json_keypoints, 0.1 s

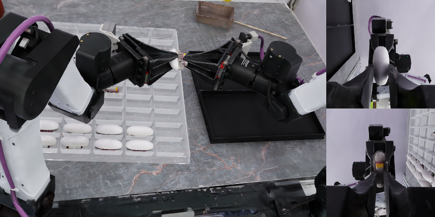R 296 -22 180, 57 82 -3, -3 -1 -100, 12. L 296 24 180, 56 -83 -2, 2 -1 100, 22. Camera -266 190 713, 61 -20 -77, -12 -98 16
{"right": {"points": [228.4, -121.1, 182.9, 296.8, -22.1, 195.9, 295.9, -22.4, 163.8]}, "left": {"points": [229.4, 123.5, 182.1, 296.6, 23.6, 200.7, 295.7, 24.0, 158.5]}}

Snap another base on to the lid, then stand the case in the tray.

{"right": {"points": [229.3, -121.9, 183.8, 298.2, -22.8, 209.3, 296.6, -23.4, 152.6]}, "left": {"points": [229.0, 124.5, 182.1, 296.2, 24.9, 189.5, 295.8, 25.1, 169.5]}}
